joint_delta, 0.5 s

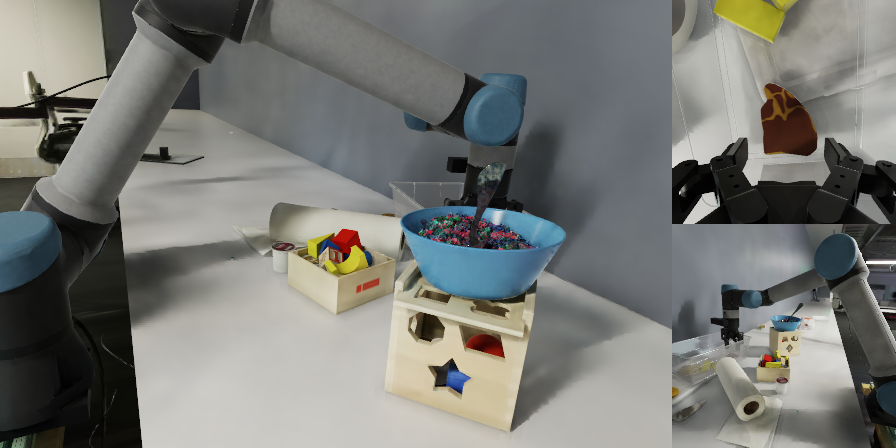R joints -196 -57 79 -111 -90 -87, 703 -64 66, -1 0 -100, 95 -32 -1, 69. Camera 126 -626 350, 43 85 -31, 90 -44 5

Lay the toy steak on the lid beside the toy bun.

R500524520454500484501
